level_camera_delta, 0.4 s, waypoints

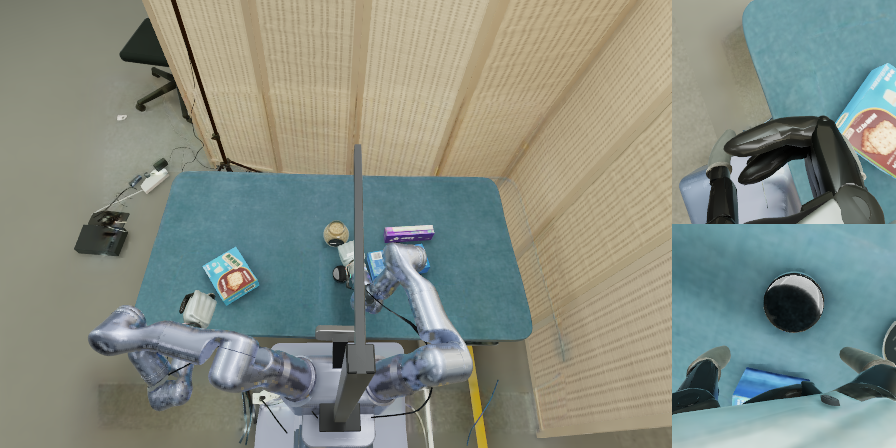R 82 1243 586, 8 100 -5, -37 8 93, 93, tips 2 77 130, -8 158 134, -17 81 89, -32 82 77, -48 77 69. L -401 1151 377, -32 94 11, 33 0 95, 97, tips 15 71 135, 25 159 140, 39 80 103, 47 80 80, 66 76 77. Camera 1318, 2 85 52, 100 -3 0

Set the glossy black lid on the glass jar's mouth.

R473547498506502508497t500500500 L500500500500500500506t500501500i500500500
